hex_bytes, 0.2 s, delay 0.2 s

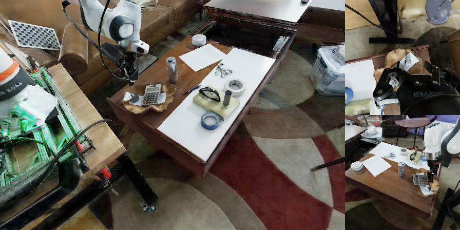R -287 543 657, -31 93 -19, -64 -6 77, 83. Camera 726, -8 79 61, 99 10 0

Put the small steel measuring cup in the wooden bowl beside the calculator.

7FF80480880A7FF7FF007
